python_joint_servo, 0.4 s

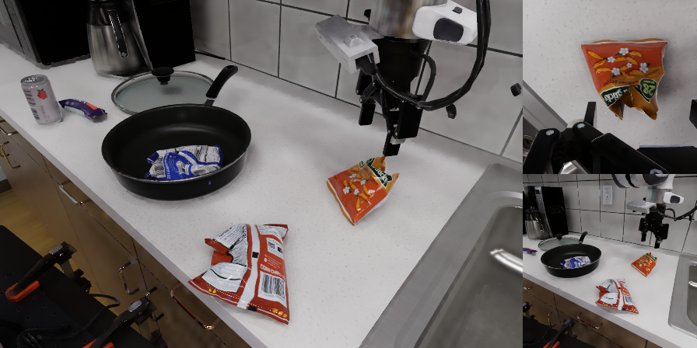R joints -14 23 -15 -103 8 126 10, 571 -301 122, 0 1 -100, 71 71 1, 87. Camera 57 -428 427, 66 45 -60, 56 -83 1
arm.servo_j([-0.246, 0.408, -0.269, -1.806, 0.139, 2.203, 0.168])
arm.gripper.move(0.087)

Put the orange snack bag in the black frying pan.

arm.servo_j([-0.252, 0.419, -0.266, -1.793, 0.139, 2.194, 0.169])
